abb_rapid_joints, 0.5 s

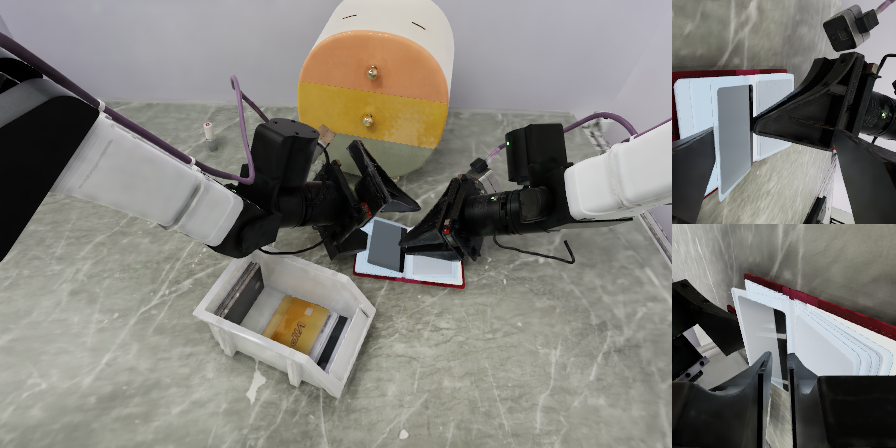R joints 6 114 54 6 -42 39, 378 -139 23, 38 71 -60, -15 -59 -79, 15. L joints -38 126 69 32 20 -64, 384 -102 59, 47 -79 -40, -5 -48 88, 91. Camera -14 -20 501, 66 -1 -75, 1 -100 3
T_ROB_R: MoveAbsJ [5.6,113.9,54.5,5.7,-41.7,39.3], vmax, fine, tool0;
T_ROB_R: g_MoveTo 15.1;
T_ROB_L: MoveAbsJ [-37.8,125.7,68.6,31.7,19.9,-64.0], vmax, fine, tool0;
T_ROB_L: g_MoveTo 91.3;

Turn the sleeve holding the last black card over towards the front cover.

T_ROB_R: MoveAbsJ [7.2,110.5,59.1,-3.5,-33.0,34.5], vmax, fine, tool0;
T_ROB_R: g_MoveTo 20.8;
T_ROB_L: MoveAbsJ [-37.8,125.7,68.4,32.1,19.9,-64.0], vmax, fine, tool0;
T_ROB_L: g_MoveTo 91.8;
